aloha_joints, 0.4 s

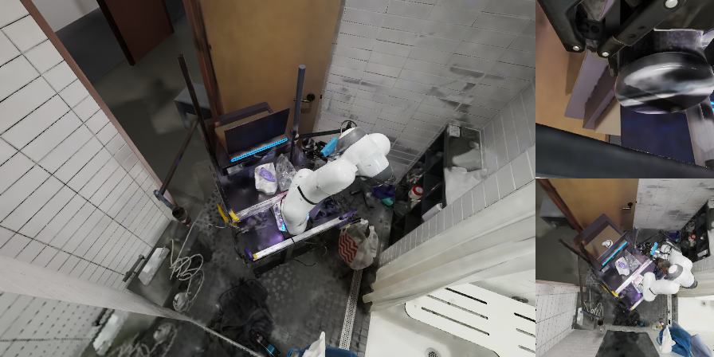R joints -137 -28 -116 -150 68 121 24, 348 -262 188, 90 40 -20, -41 91 -1, 78. Camera -405 338 1276, 50 -22 -84, -42 -91 0
[-2.384, -0.483, -2.023, -2.617, 1.188, 2.111, 0.422, 0.89]

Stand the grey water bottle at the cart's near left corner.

[-2.372, -0.497, -2.012, -2.597, 1.278, 2.148, 0.398, 0.43]
